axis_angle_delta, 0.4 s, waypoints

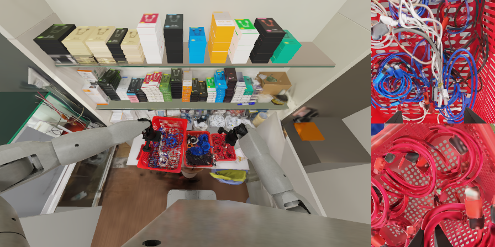R 486 -228 121, 6 18 -98, 86 -51 -4, 8. L 462 267 192, 4 -8 -100, 16 98 -7, 50. Base. Head 0 60. Camera 157 61 934, 51 1 -86, 2 -100 0

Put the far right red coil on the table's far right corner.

right position: -0.2 -0.5 1.2; rotation: -1.00 0.09 0.04 0.7; gripper: 0.0
left position: 0.0 0.0 0.0; rotation: 0.52 -0.75 -0.40 0.1; gripper: 5.0
head: 0.0 0.1
